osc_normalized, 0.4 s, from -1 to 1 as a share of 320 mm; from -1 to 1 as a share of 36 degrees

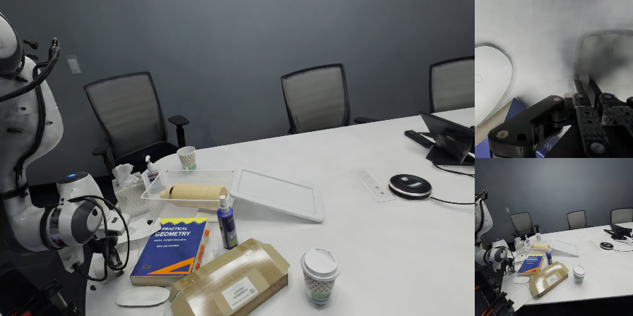R 370 156 15, 0 1 -100, 29 96 1, 9. Camera 121 -518 665, 72 51 -47, 53 -84 -12

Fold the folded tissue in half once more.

[0.003, -0.024, 0.064, -0.015, -0.005, 0.205, 1.00]
